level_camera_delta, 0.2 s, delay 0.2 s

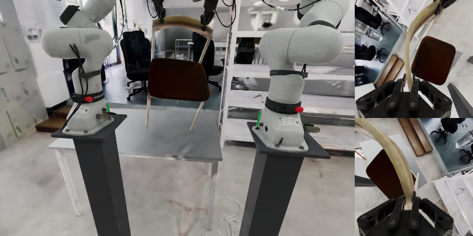R 169 -8 1311, -14 91 40, 58 -25 77, 22. L -96 -51 1278, 8 85 51, 39 45 -80, 23. Camera 1476, 0 42 91, 100 0 0

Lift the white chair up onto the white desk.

R488478506512500487478 L484487501510492493477
